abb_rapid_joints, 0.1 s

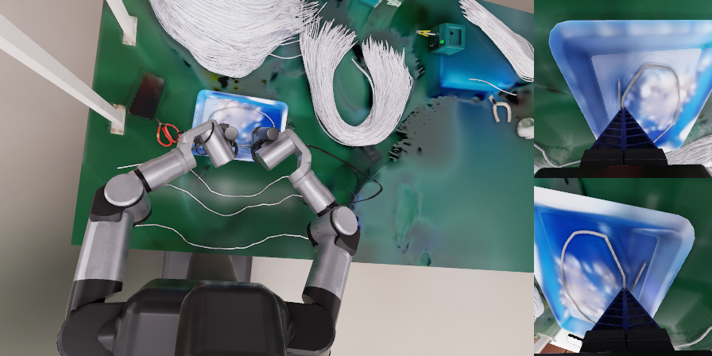R joints -60 -35 54 -70 -60 68 33, 466 -114 27, 18 8 -98, -97 -17 -19, 3. L joints -73 17 -67 -54 62 65 -49, 466 -11 29, 18 -8 -98, 98 -9 19, 3. Camera 298 32 1126, 5 -19 -98, 10 -98 20
T_ROB_R: MoveAbsJ [-60.2,-34.5,54.5,-69.8,-59.5,68.3,33.0], vmax, fine, tool0;
T_ROB_R: g_MoveTo 2.8;
T_ROB_L: MoveAbsJ [-72.7,17.2,-67.1,-54.2,62.3,65.3,-48.9], vmax, fine, tool0;
T_ROB_L: g_MoveTo 2.6;

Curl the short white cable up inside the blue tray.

T_ROB_R: MoveAbsJ [-59.7,-34.6,54.6,-69.9,-59.5,68.1,32.9], vmax, fine, tool0;
T_ROB_R: g_MoveTo 0.0;
T_ROB_L: MoveAbsJ [-72.4,17.1,-67.2,-54.0,62.1,65.1,-48.9], vmax, fine, tool0;
T_ROB_L: g_MoveTo 0.0;
